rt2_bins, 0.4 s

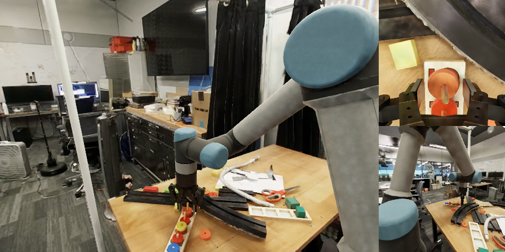R 518 139 44, 0 0 -100, -83 -56 0, 45. Camera 31 547 524, 73 -64 -25, -66 -75 -2

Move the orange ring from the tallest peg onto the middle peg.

0 128 128 128 128 128 128 254
